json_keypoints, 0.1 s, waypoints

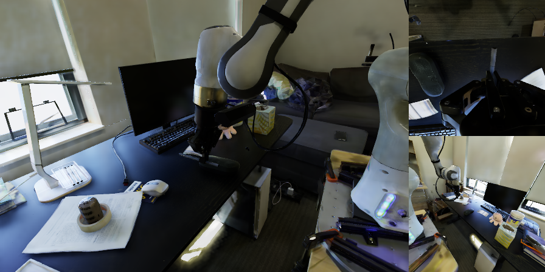R 452 169 174, 11 9 -99, 10 99 10, 7. Camera 154 598 499, 51 -74 -44, -84 -54 -5
{"arm": {"points": [438.1, 158.3, 292.3, 450.3, 155.5, 172.1, 452.9, 182.7, 174.9]}}

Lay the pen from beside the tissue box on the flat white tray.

{"arm": {"points": [475.1, 253.3, 291.7, 488.9, 258.2, 172.1, 489.8, 278.0, 174.7]}}
